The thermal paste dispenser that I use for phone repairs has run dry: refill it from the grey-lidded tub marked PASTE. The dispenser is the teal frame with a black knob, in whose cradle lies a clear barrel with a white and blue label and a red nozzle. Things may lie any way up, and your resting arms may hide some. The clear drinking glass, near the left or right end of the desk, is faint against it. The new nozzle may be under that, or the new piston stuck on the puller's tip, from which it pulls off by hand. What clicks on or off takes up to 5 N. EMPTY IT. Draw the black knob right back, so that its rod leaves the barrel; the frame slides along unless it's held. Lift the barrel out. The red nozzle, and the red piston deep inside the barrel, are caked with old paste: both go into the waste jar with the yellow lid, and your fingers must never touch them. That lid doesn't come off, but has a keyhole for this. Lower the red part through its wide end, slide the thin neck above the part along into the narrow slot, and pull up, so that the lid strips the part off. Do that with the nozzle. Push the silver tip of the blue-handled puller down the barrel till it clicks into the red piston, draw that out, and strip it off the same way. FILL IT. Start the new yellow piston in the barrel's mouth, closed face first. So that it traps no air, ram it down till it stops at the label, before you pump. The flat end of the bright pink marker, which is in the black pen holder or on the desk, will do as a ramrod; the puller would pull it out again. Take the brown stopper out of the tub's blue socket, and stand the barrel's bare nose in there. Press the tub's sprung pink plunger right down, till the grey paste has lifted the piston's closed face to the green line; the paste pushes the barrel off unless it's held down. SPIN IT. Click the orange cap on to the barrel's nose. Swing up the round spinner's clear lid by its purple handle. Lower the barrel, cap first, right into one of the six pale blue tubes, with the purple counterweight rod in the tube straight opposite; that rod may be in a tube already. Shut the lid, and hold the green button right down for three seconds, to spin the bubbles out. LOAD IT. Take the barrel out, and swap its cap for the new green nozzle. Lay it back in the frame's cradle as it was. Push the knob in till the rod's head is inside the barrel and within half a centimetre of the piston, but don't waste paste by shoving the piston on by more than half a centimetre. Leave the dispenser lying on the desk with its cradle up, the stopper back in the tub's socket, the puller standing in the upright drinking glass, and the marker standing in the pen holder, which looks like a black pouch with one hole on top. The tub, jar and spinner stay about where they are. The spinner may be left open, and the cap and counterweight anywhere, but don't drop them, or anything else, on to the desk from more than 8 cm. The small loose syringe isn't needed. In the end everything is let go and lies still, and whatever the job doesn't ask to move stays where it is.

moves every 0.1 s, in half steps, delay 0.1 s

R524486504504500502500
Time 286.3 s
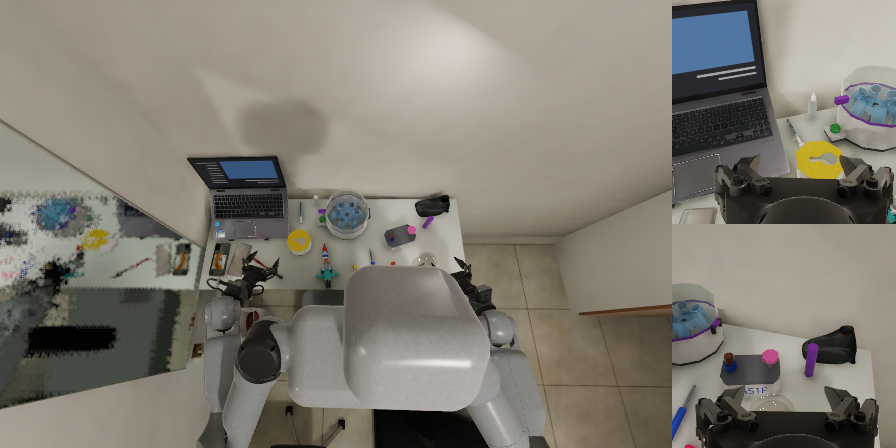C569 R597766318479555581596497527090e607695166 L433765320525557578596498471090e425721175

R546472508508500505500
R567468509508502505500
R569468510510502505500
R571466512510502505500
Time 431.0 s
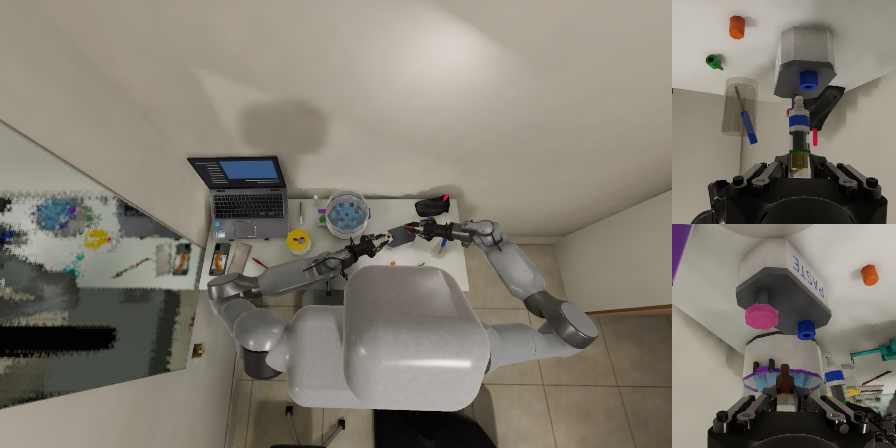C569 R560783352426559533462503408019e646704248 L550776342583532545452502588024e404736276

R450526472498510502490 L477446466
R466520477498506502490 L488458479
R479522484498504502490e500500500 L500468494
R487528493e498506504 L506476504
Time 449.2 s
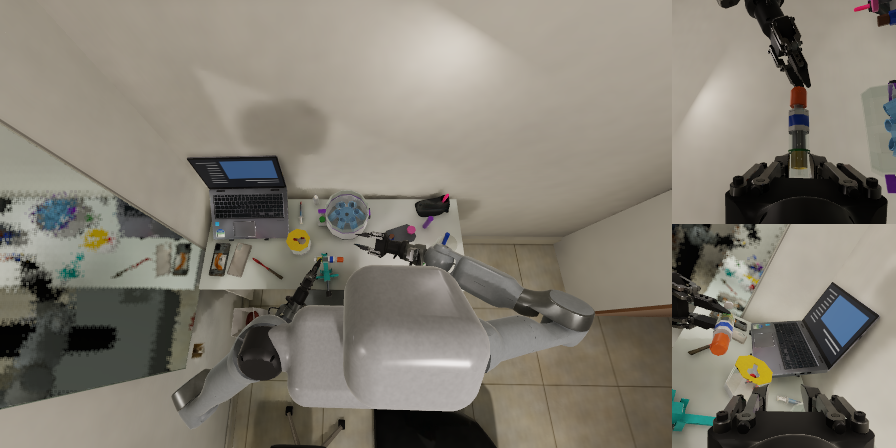C569 R509762339410529531513451586038e645701257 L480765319548471583503595531024e399728204

R450502546488516503500
R450508546492512495500
R452514552495512486500
R448510550495510486500
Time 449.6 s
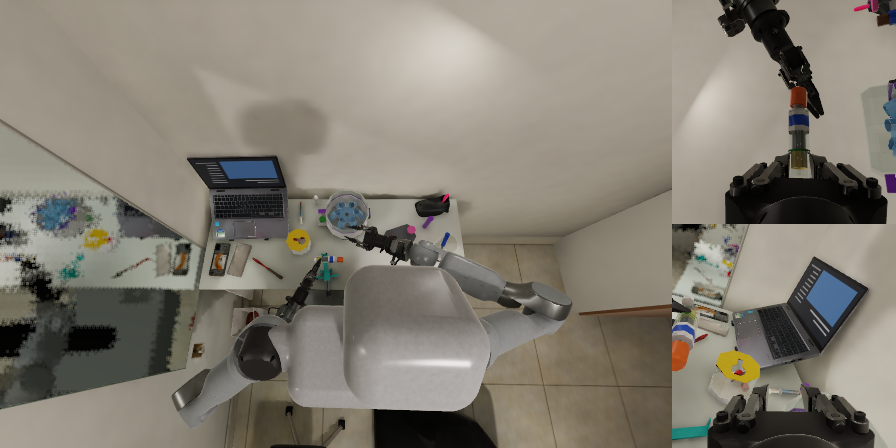C569 R501766349415536539523458588038e639710265 L480765319548471583503595531024e399728204

R446510550499506482500
R448520552504506474500
R457512535504502480500
R456510529508500481500
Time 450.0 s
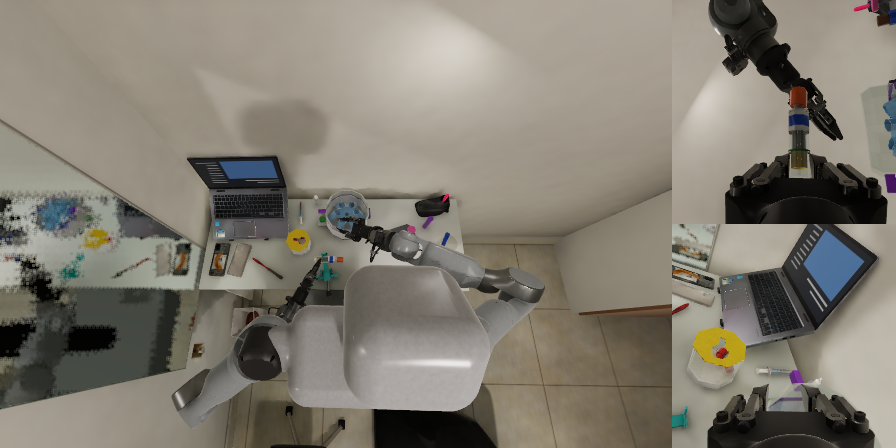C569 R493771359425549544521454587038e630718277 L480765319548471583503595531024e399728204

R463526539510502471500
R453526538515500469500
R453524534517500469500e432498579
R469514518509500483500e458488555
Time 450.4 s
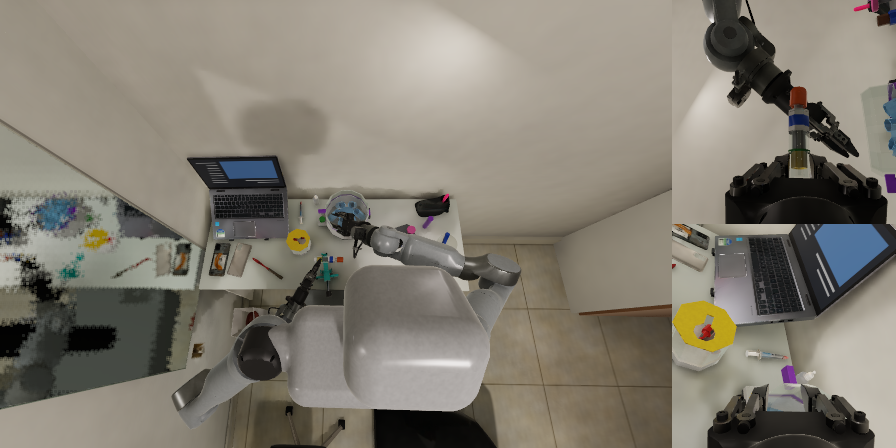C569 R487777367438560550512444582038e619720290 L480765319548471583503595531024e399728204

R475510516509496485500e463416591
R484520523512500481500e447378612
R486516527516498477500
R487504517511496485500
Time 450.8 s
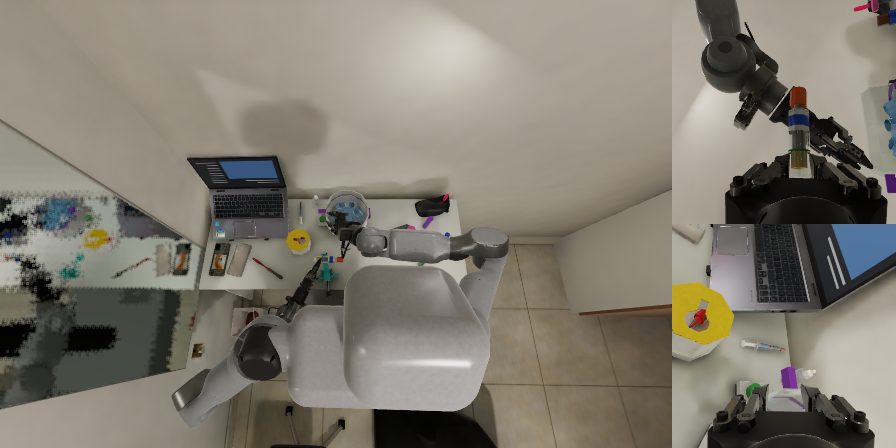C569 R482781371445563555506438578038e609707307 L480765319548471583503595531024e399728204

R489508509507498489500e459452541
R493512511507500489500e455452539 Le507502493
R489508511509498489500 Le507502493
R489506509507498493500
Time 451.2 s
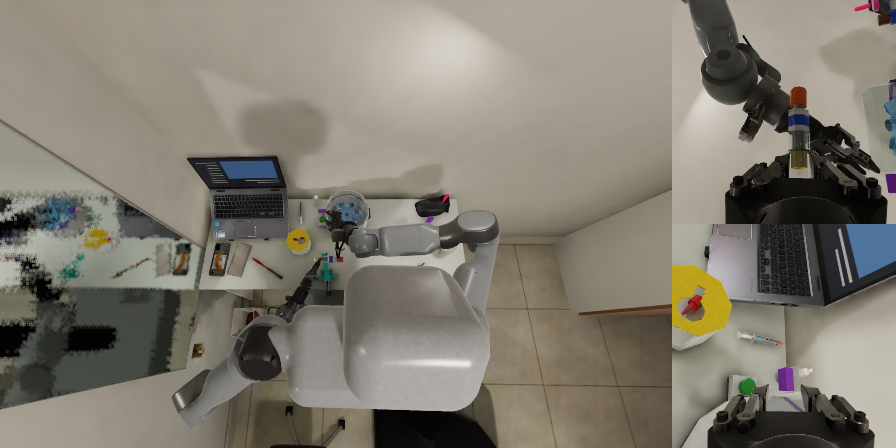C569 R481783373450565558500433574038e600696316 L480765319548471583503595531024e399728203

R494508506505498492500
R495510508505500492500e464470521
R493508507505500492500
R491506507507498493500
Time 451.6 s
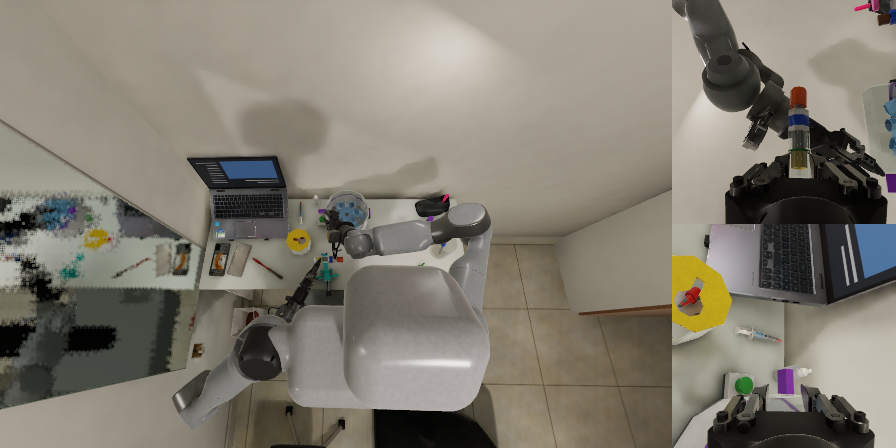C569 R479785374453565560496431572038e594692320 L480765319548471583503595531024e400728203

R498504504
Re490486505
Re494488504
hold
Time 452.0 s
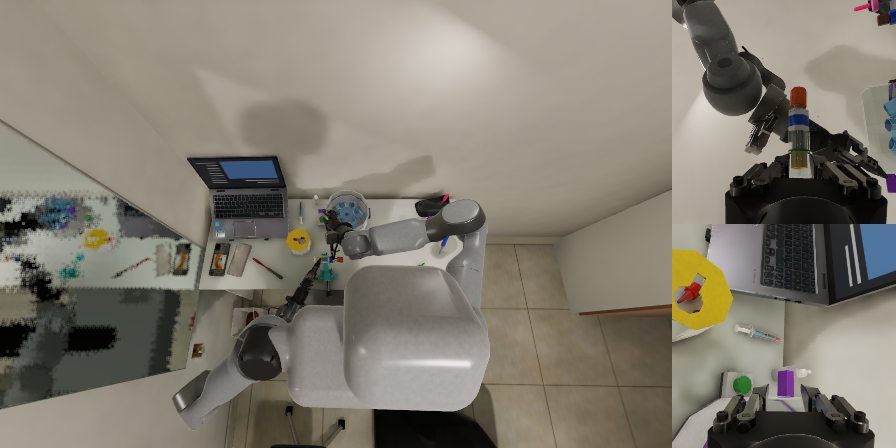C569 R479786375455565561494429570038e590690322 L480765319548471583503595531024e400728203

hold
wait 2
R493508507
R487516517
R482524523e461488513
